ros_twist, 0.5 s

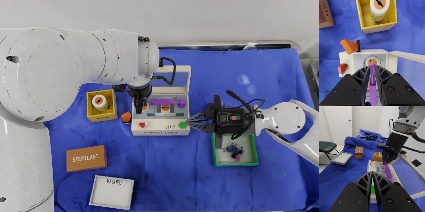R 327 -71 165, 11 92 -38, 98 -3 22, 0. L 425 76 97, -2 1 -100, 100 -2 -2, 16. Camera 115 21 825, 37 0 -93, -1 -100 0

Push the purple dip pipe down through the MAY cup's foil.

right_twist: {linear: {x: 0.000, y: 0.000, z: 0.000}, angular: {x: 0.00, y: 0.00, z: 0.00}}
right_gripper: {position: 0.000}
left_twist: {linear: {x: 0.000, y: 0.000, z: -0.013}, angular: {x: 0.00, y: 0.00, z: 0.00}}
left_gripper: {position: 0.000}
